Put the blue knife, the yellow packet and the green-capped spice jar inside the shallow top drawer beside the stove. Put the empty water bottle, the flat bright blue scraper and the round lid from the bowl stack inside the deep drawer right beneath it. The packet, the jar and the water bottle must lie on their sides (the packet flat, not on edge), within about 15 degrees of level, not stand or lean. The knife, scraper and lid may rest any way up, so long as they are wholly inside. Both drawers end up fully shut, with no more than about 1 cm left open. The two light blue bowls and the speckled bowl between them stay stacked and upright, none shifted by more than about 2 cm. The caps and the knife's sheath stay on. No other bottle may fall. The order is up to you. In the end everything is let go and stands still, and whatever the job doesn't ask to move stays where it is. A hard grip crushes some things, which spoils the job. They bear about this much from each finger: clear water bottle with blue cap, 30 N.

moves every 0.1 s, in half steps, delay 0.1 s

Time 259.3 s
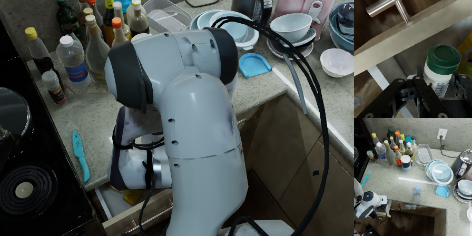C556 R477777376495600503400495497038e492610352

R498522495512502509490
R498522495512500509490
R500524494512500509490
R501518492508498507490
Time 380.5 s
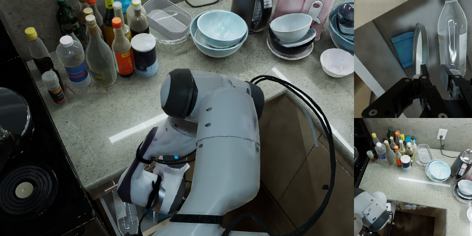C556 R476808374479598506402480497025e514648364

R522406472476544523491
R526404465469540520491
R534402457463538518486
R539400455460538515493
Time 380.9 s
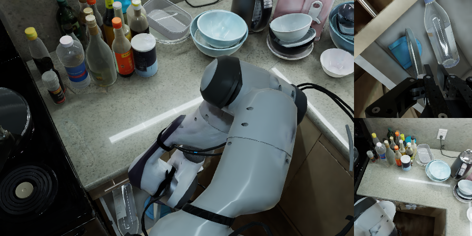C556 R479797372469595503407469520014e533640360

R542398452458538514488
R542396452456538513493
R530420462469528509495
R519444473479518505500
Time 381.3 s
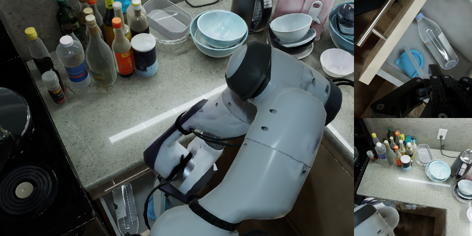C556 R486785367462592493415468541001e542627355

R505468481487510501500
R494484483489506500500
R492490488491504501500
R492492493491504501500
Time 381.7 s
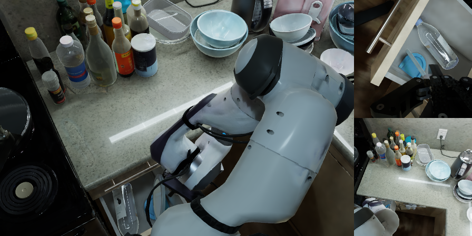C556 R488781364460591491417468546001e544621352

R497492497494502500500
R500494500
R502496501
hold
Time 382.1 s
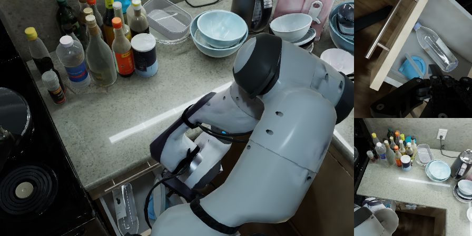C556 R486780364459591489418469548001e544620351

R505502498
R506504496
R505504498
R503504499
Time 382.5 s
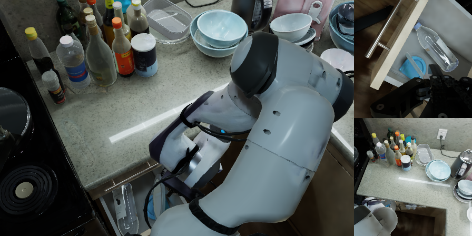C556 R487779364460591488418470548001e543619352

hold
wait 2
R504506495497500501500e502504501
R521520478489504500500e501508503
R544536453480508503500e500514506
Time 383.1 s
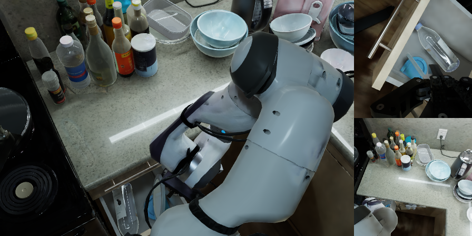C556 R487779364460591488418470548001e543619352

R566550433471514504500e498522510
R577556427465520508500e497530514
R576556431466526515500e496536516
R571554444471532519500e495544518
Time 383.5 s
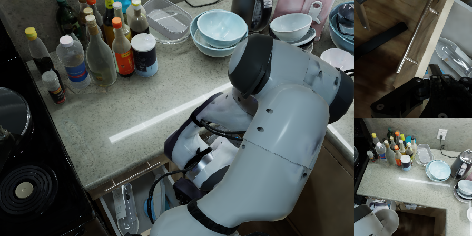C556 R497785351457587476423478559001e542620352

R562550466481538523500e495548519
R554548493491540524500e495552519
R549544517502540522500e495554519
R545542534510536519500e495552518
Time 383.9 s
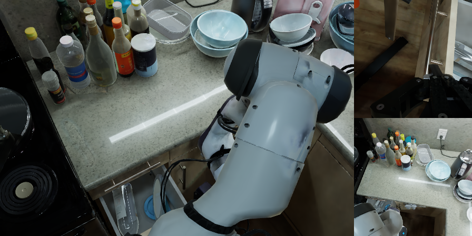C556 R508788345443579476439479576001e541622354

R538538540514528514500e498548516
R526536532512520509500e499542513
R512532518509510505500e500536511
R503530503506504502500
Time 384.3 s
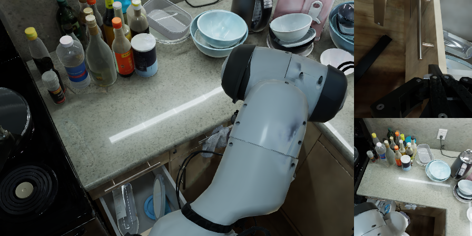C556 R514789351435575489452471583001e540624355

R498530495
R497528490
R500528489
R500526489
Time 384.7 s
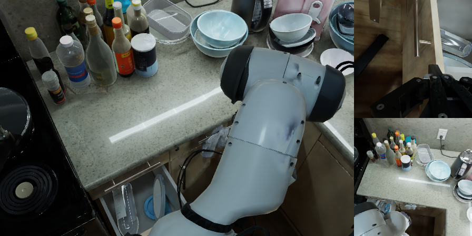C556 R514790353434575491454469583001e540626355

R502524490
R503520493
R501512496
R501504503
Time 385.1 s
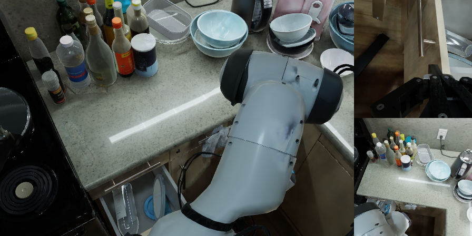C556 R514793351434575491454469583001e540628356

R500498504
R500494504
R499494502
R500494500
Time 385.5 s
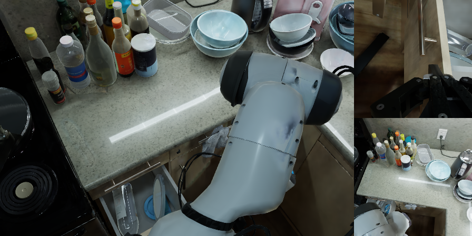C556 R514794351434575492454469583001e540630356

R500494500
R500494500
R500494500
R500494500
R500494500
R488522498
R477550493
R467578491
R472578489
R468588500504500501500
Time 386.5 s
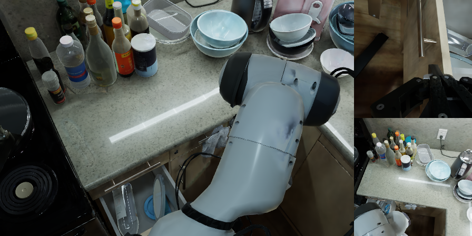C556 R511797351434575492454469583001e540632357

R465592512508500501500
R468574528515500501500
R470556538516502502500
R469538552523504502500
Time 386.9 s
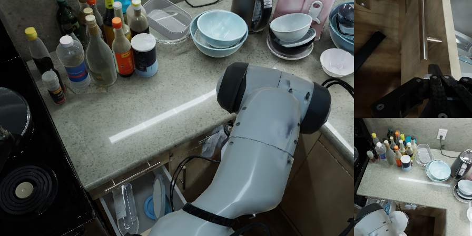C556 R506805353434575494454466582001e540641358

R467528569526506504500
R457520589534510507500
R448518606537510510500
R451516605535510509500
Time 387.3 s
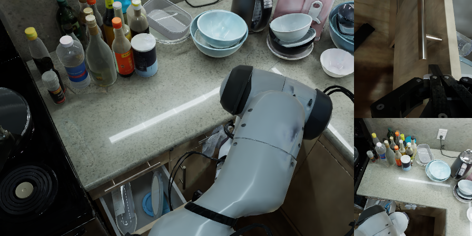C556 R503807357434575501455459579001e542643358

R447516608535510509500
R447514610535510509500
R454514598533510509500
R452514602533510509500
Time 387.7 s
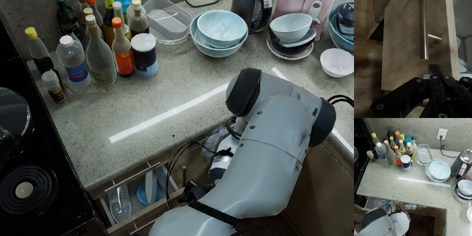C556 R495807371431571516459444572001e545647356

R450514603535512509500
R454514596532510510500
R455512594532510510500
R460512587531510510500
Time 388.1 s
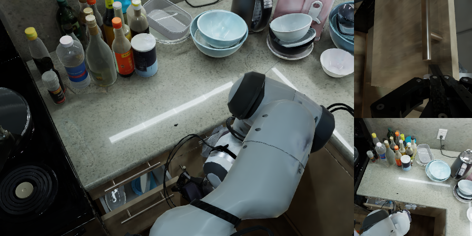C556 R489808382431567527462434565001e546650356

R463510580527510508500
R468510571524510509500
R474510563519508507500
R477510555512506507500e488530504
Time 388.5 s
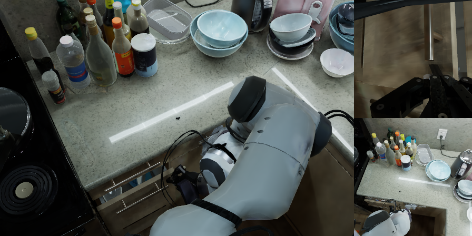C556 R485808390430562535465427559001e546654356

R481510549509506505500e483526504
R485510539507504505500
R484512535506502502500
R483512534505502504500
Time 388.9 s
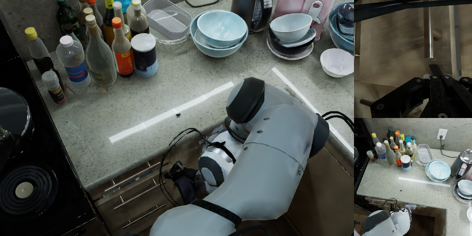C556 R483807394430560538467425557001e545655356

R480512535505504504500
R479512537503504503500
R481512533503504503500e475520510
R485512528e476518508
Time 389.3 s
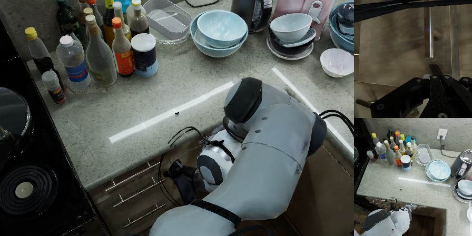C556 R483807396430560538467425557001e544655356

R486512525
R488512521
R489512517
R492512516
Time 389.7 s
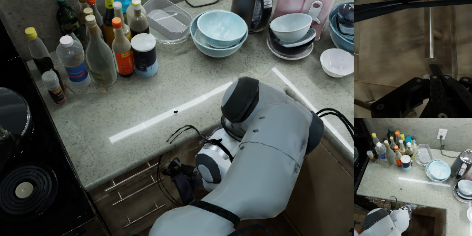C556 R482807397430560539467424556001e543656357

R492512514
R494512510
R496510505
R496506505
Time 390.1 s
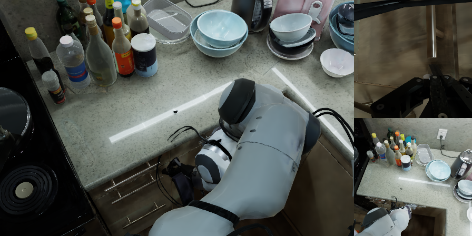C556 R481808399430559540468424556001e542657357

R498502506
R498500506
R498498506
R498498506
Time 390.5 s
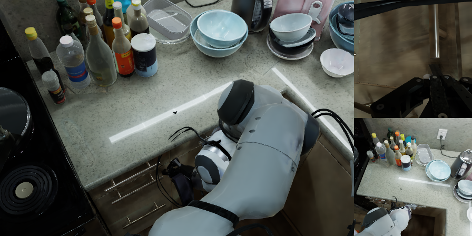C556 R481809399430559540468424556001e541657357

R498496506
R498496506
R498496506
R498496506
R498496506
R512486496
R527474487
R538462469500500500517
R550450455500500500517
R544452453500500500514
R542448441500498500521
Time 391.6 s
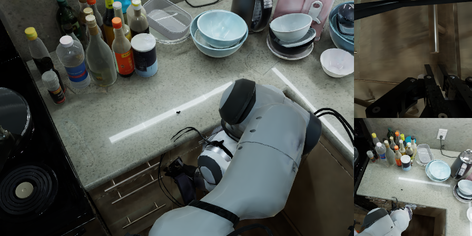C556 R484808398430558541469423557016e543656357

R537450433500496500517
R533452427500494500513
R525458435500494500500
R522460438501494498515
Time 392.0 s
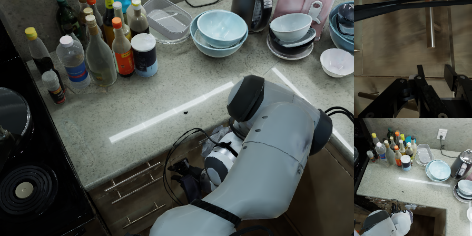C556 R488805396430558542471423557035e546653356

R520462441501492498517
R518462443501492498513
R520462443501492498500
R520464443501492498500
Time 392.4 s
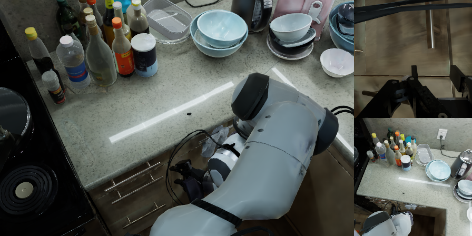C556 R490803393430558542471423558051e548650355

R520464443501492498500
R519464445501492498500
R516468448501492498500
R512470453502492501500
